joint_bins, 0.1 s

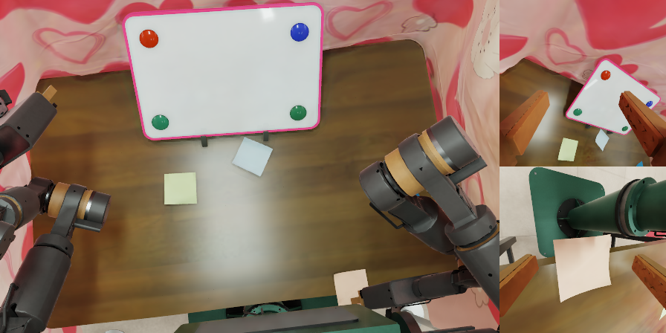R joints 9 120 62 139 -67 -71 -112, 68 -228 45, -15 46 -88, 0 89 46, 72. L joints -143 -99 111 -139 -6 143 -58, 480 346 372, 73 -19 -65, 21 -84 49, 53. Camera 199 24 1132, 17 -2 -98, -11 -99 0

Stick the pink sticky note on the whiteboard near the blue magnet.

128 128 127 128 127 128 129 253 128 128 128 128 128 128 128 184
